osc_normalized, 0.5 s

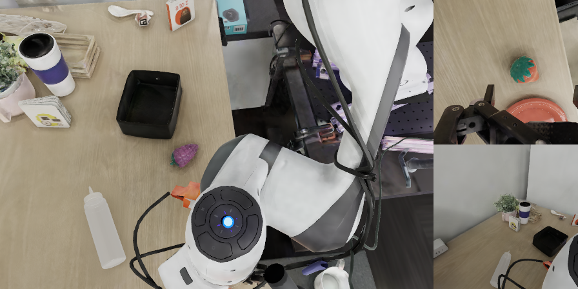R 449 442 101, 0 -1 -100, -94 35 0, 88. Camera 468 526 757, -6 -47 -88, -99 12 0

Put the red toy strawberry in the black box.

[0.011, 0.002, -0.303, 0.008, 0.006, 0.233, -1.00]
